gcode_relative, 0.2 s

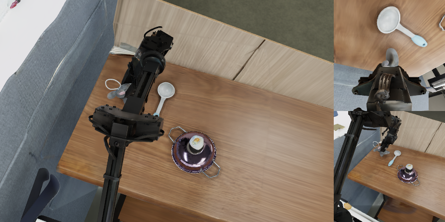R 407 108 52, -37 36 -86, -81 -57 11, 28. Camera 4 -121 894, 41 14 -90, 33 -94 0

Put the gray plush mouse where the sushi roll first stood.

G91 G1 X1.4 Y-2.4 Z-4.1 A0.0 B0.2 C0.0 S20.5
